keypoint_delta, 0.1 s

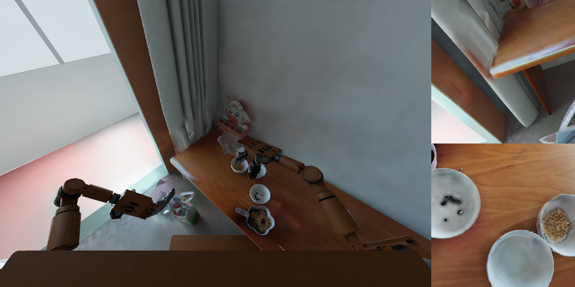R 194 699 440, -3 87 -49, -27 -48 -83, 103, tips -131 -35 144, -210 -151 119, -189 -184 115, -161 -209 103. L -394 768 357, -31 26 91, 95 1 32, 121, tips -131 38 143, -217 178 106, -192 209 105, -162 233 93. Base. Camera 880, 0 73 68, 100 0 0

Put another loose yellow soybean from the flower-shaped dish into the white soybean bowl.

R504499495507504512499497493t501502501i490493494m490493494r490493494 L500500500i501500501m501499501 B500500500
